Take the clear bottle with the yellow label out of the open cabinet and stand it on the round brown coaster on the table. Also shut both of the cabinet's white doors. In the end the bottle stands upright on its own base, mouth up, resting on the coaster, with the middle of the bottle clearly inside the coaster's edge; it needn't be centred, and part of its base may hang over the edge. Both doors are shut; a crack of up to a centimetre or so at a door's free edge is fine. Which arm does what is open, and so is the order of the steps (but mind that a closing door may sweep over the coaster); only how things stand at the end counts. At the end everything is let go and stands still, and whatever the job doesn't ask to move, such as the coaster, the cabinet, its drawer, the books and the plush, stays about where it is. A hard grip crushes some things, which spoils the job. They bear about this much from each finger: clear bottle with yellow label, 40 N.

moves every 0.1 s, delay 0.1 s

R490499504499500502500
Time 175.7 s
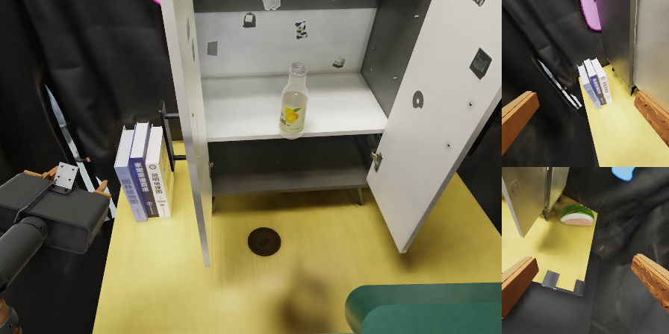C546 R653608327499561579586461532072e709592228 L429621353497537593594532490073e358618284

R480499508499499504500
R467499514498500506500
R457498518497500507500e479459517
R449498521497499507500e471453523
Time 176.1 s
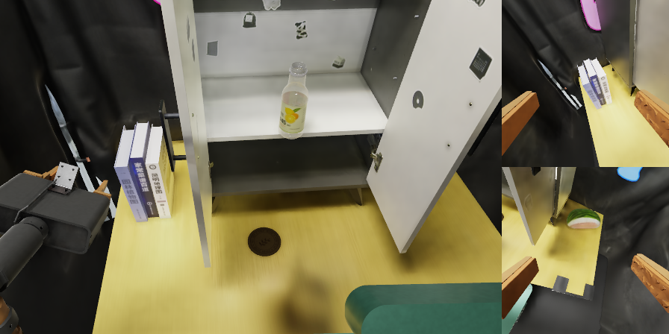C546 R640607332494563578589469532072e702582231 L429621353497537593594532490073e358618284

R442498524496499508500
R441499524496500507500
R440499524497500506500
R440500524498499504500
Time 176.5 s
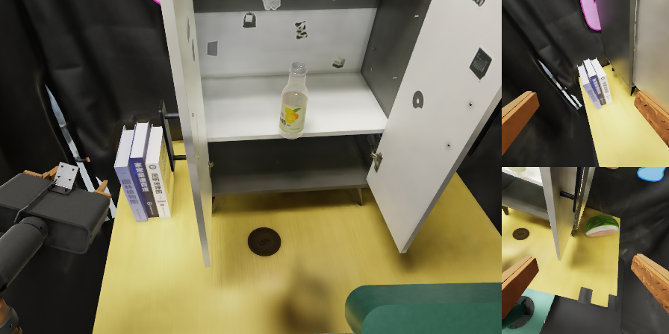C546 R611606344485565574592483534072e682561243 L429621353497537593594532490073e358618284

R441501525499499504500
R442501528500499504500
R443501530501498503500
R446502534502497503500
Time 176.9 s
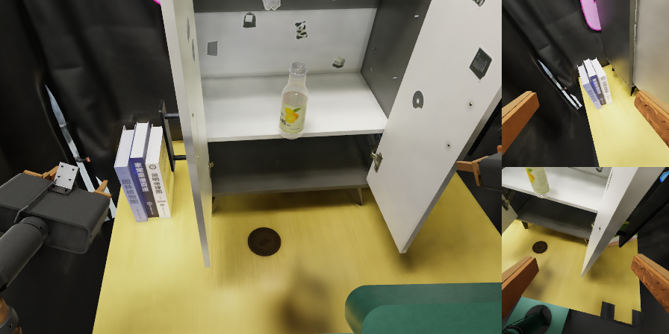C546 R588606354480564574593489535072e663551253 L429621353497537593594532490073e358618284

R448502538502497504500
R452503542503497504500
R454503545504497504500
R457503547505497504500
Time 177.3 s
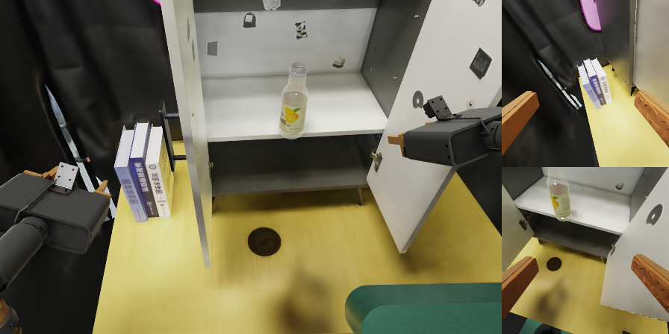C546 R566606371471559576592494540072e642547266 L429621353497537593594532490073e358618284

R458503549505496504500
R461504550505496504500
R462504550504496505500
R467504544503497504500
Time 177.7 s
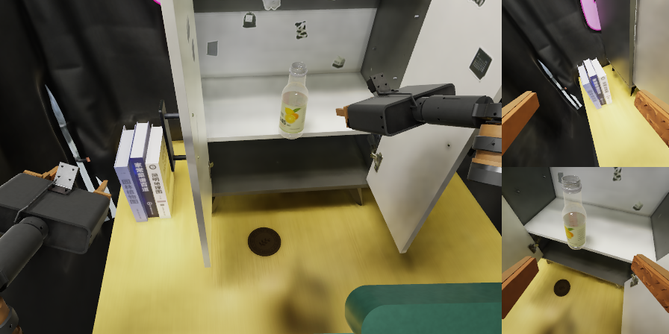C546 R547607392462551577589498545072e624549280 L429621353497537593594532490073e358618284

R473504539503498503500
R481503528
R488503519
R495501510
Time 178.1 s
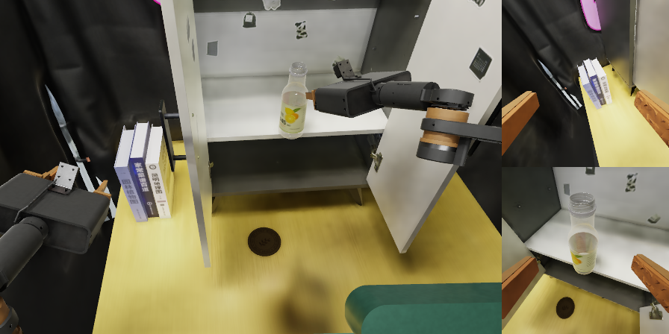C546 R538609405459548578589501546072e615553290 L429621353497537593594532490073e358618284

R500499503
R501498500
R501498499
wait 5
R496504507
R492508515
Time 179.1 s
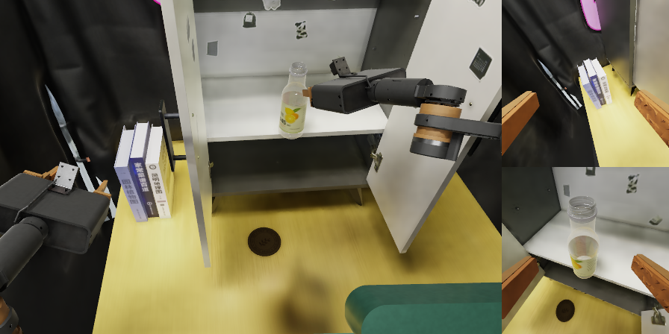C546 R537609406459547578589500546072e614555295 L429621353497537593594532490073e358618284

R489514522499499500500
R487516525e491514528
R487513525500499500500
R487509524
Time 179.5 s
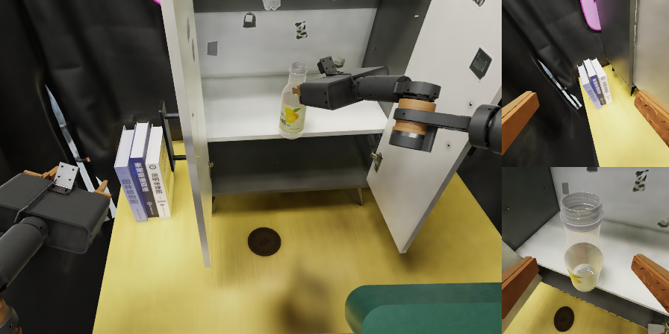C546 R532615416458548577588500548072e611559304 L429621353497537593594532490073e358618284

R489506522
R490504519
R491503516
R492502513
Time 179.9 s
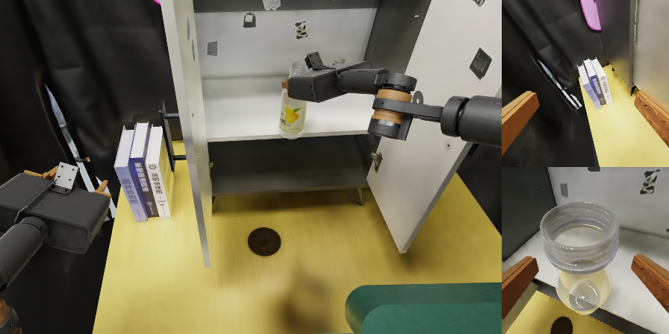C546 R527616425458547577588500548072e609565313 L429621353497537593594532490073e358618284

R496501507
R499500502
hold
hold
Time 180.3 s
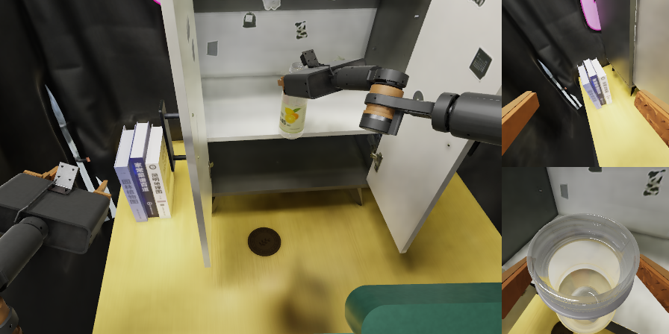C546 R527616426458547577588500548071e609567316 L429621353497537593594532490073e358618284

hold
R500500500501500500495
R499500500501499500495
R500500500500500500491
R499500500500500501491
R500500500500500500491
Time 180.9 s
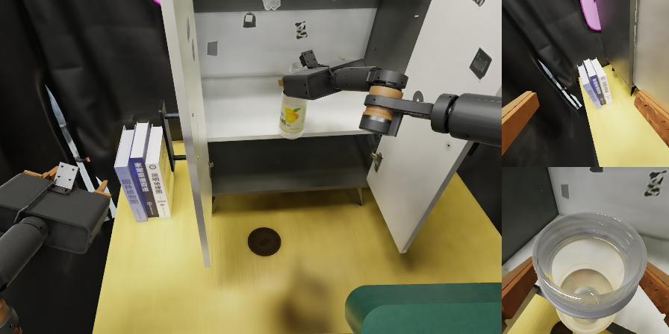C546 R526616426457547577587500548062e608567315 L429621353497537593594532490073e358618284

R500500500500500500491
R499500500500500501491
R500500500500500500491
R500500500500500500491
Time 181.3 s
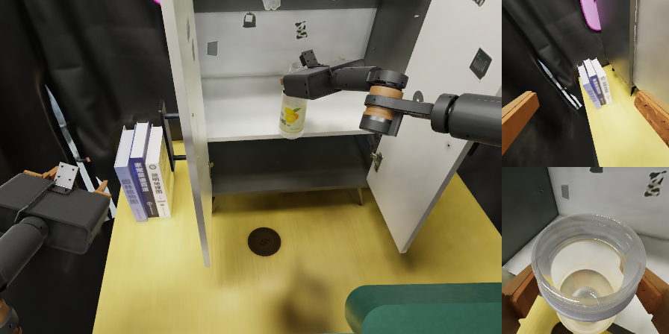C546 R526616426457547577588500548050e608567315 L429621353497537593594532490073e358618284

R500500500500500500491
R500500500500500500491
R500500500500500500491
R500500500500500500491
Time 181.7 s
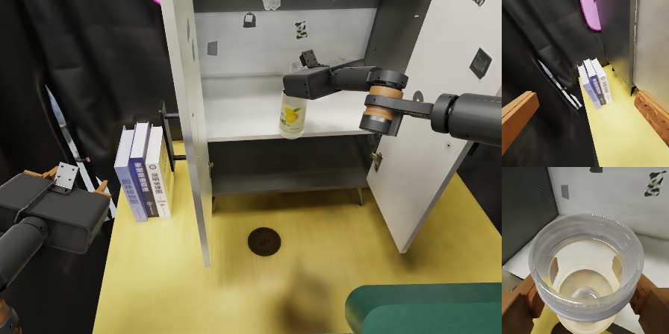C546 R526616426457547577588500548040e608567315 L429621353497537593594532490073e358618284

R500500500500500500491
R500500500500500500495
R502491497500500500495 L506504508496502499500
R503483494500500500495 L512507515492504498500
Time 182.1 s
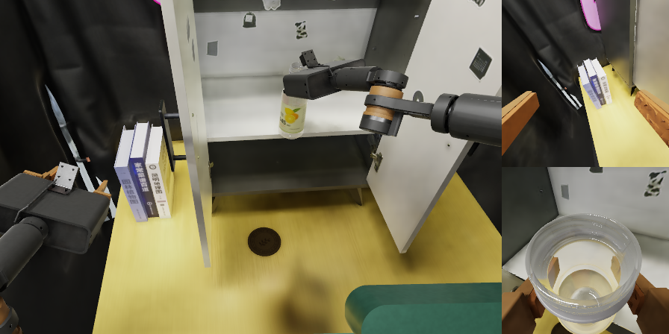C546 R527615425458547577588500548040e610564313 L430621355499540591594530487073e359618286

R509484482500500501505 L519513524488507498500
R515489471 L524518532485509498500
R519504470500498499500 L527526538483512498500
R520518472499496499500 L529531541483516499500
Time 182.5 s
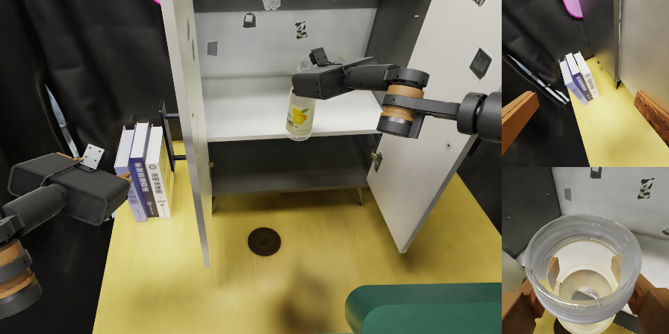C546 R533614414455548576586500551040e612559305 L441629370516559579591523465073e360618292

R522536477498494498500 L524538537489519500500
R522547481498492497500 L519542533495522499500
R522545482498494497500 L518542526499521498500
R520537482499496498500 L520540521501519498500
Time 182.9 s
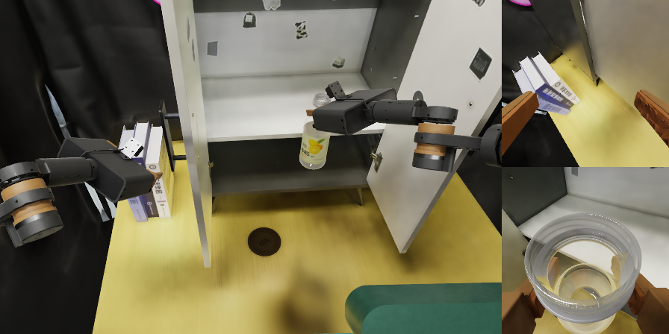C546 R541630407450551570581501558040e609557296 L449642382537562569577520440073e361623297

R514525485 L526528513500512499500
R511517489500499499500 L530514507499505499500
R505507494e499500498 L533505502500503500500
R502503499e503499501 L532502500
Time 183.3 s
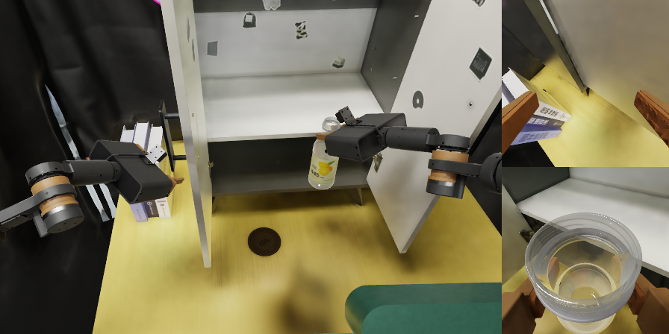C546 R546637402449552569580499560040e602558291 L463650387546562564570519431072e365625304

L532501499500502500500
L531500499
L533500501500502500500
L535500503
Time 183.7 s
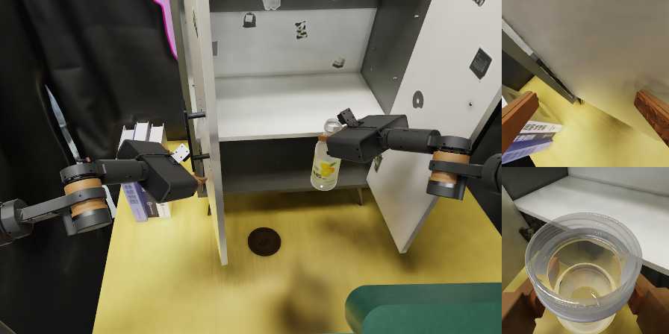C546 R546637402449552569580499560040e603558291 L474650387547561563569519430072e371621312

L535501507500503500500
L535501511500503500500
L533501515500502500500
L532501517500503501500
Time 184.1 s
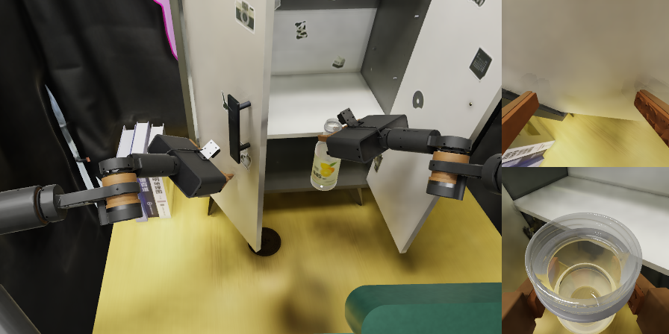C546 R546637402449552569580499560040e603558291 L490650393550562561566518427072e381617323

L524501515
L518501511500503501500
L509501506
L502501502
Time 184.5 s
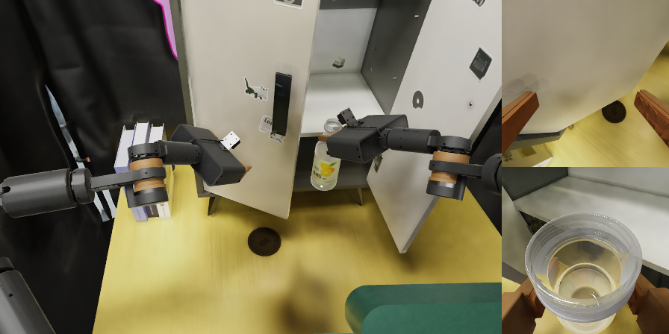C546 R546637402449552569580499560040e603558291 L496650397551562560564519426072e387615328

hold
hold
hold
hold
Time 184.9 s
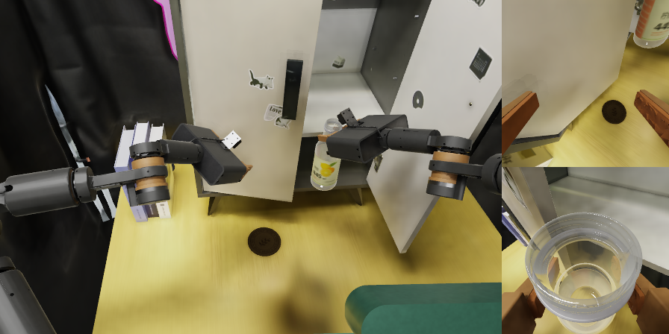C546 R546637402449552569580499560040e603558291 L496650397551562560564519426072e387615328

hold
hold
hold
hold
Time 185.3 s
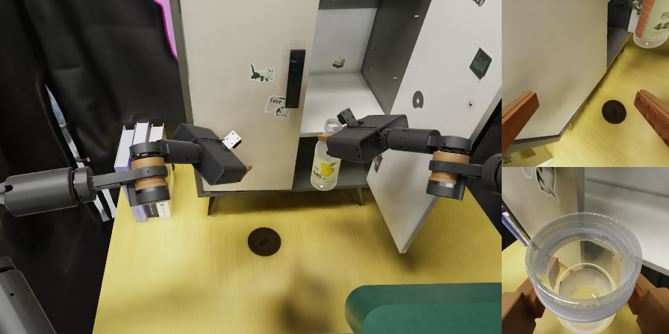C546 R546637402449552569580499560040e603558291 L496650397551562560564519426072e387615328

hold
hold
hold
R495508500499498500500 L494498492
R490516499499496500500 L487497485
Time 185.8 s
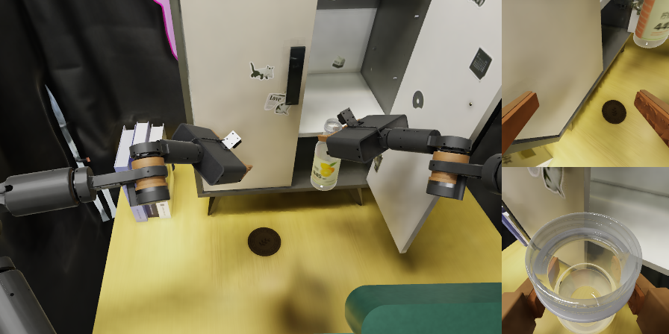C546 R544639402447552567579500562040e600560294 L495651395551562559564519425072e384616326

R482528498500493500500 L480494478501500499500
R476537497500491500500 L476491473
R470545494500490500500 L480491479
R465548491501490501500 L486491486
